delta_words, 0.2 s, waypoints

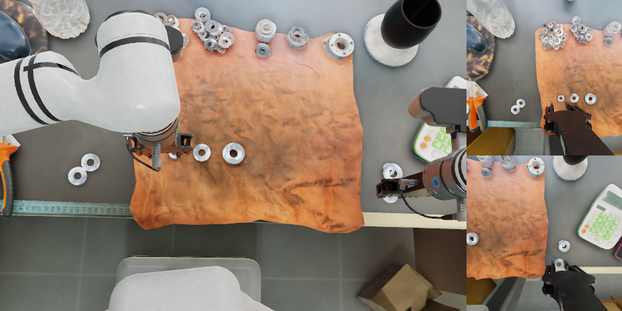R 335 649 79, 1 100 -1, 100 -1 -1, 30. L -45 647 141, 0 100 0, 100 0 5, 40. Camera 698, 10 97 21, 99 -10 0

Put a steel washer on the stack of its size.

R left 66 up 10 away 13 tipaway 1 ccw 3 close 6 L left 33 up 2 near 10 cw 4 open 1
